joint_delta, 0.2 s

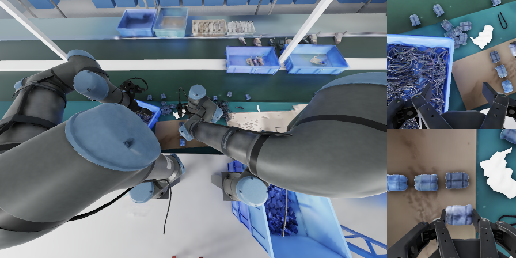R joints -44 -103 -123 -38 98 -49, 414 46 51, -3 17 -99, 100 9 -1, 47. L joints -52 -93 -102 -246 -79 231, 382 303 219, 24 -6 -97, -26 -96 -1, 87. Camera 71 1 759, 37 3 -93, 2 -100 -2

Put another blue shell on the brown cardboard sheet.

R500487495518500500460 L500500500500500500501
